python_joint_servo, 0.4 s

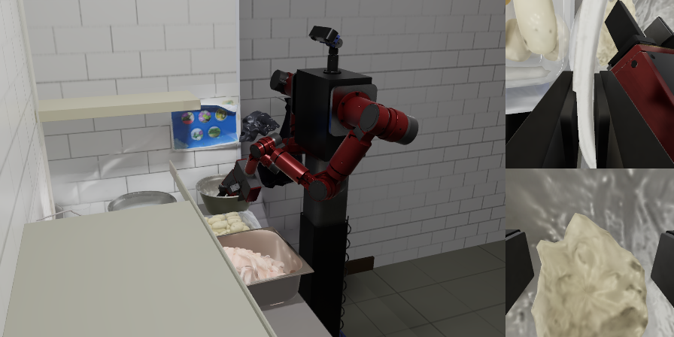R joints 110 -123 50 57 -43 -69 -125, 440 -115 54, 65 -3 -76, -3 -100 1, 68. L joints -111 -111 144 -87 -18 86 -69, 387 3 128, 6 -52 -85, 10 -85 52, 7. Camera 950 1674 891, -32 -88 -34, -94 35 0
right.servo_j([1.927, -2.152, 0.881, 0.987, -0.754, -1.200, -2.173])
right.gripper.move(0.068)
left.servo_j([-1.931, -1.930, 2.518, -1.520, -0.315, 1.508, -1.198])
left.gripper.move(0.007)

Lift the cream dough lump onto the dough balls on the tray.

right.gripper.move(0.078)
left.gripper.move(0.002)
